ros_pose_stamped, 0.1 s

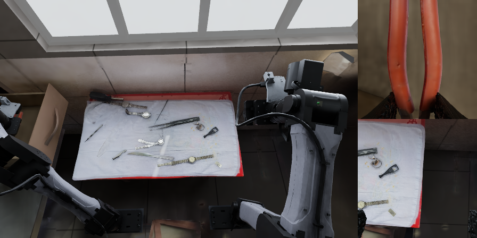R 280 -272 297, 44 2 -90, 1 -100 -1, 94. L 334 652 118, 8 41 -91, -2 -91 -41, 36. Camera 7 -25 821, 45 0 -89, -3 -100 -2
right_pose: {position: {x: 0.2802, y: -0.2725, z: 0.2967}, orientation: {x: -0.974, y: -0.005, z: -0.228, w: 0.008}}
right_gripper: {position: 0.0940}
left_pose: {position: {x: 0.3336, y: 0.6519, z: 0.1176}, orientation: {x: -0.977, y: 0.016, z: -0.037, w: 0.209}}
left_gripper: {position: 0.0359}

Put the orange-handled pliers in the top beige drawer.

right_pose: {position: {x: 0.2800, y: -0.2724, z: 0.2968}, orientation: {x: -0.974, y: -0.005, z: -0.228, w: 0.009}}
left_pose: {position: {x: 0.3371, y: 0.6779, z: 0.0973}, orientation: {x: -0.967, y: -0.007, z: -0.048, w: 0.251}}
left_gripper: {position: 0.0000}
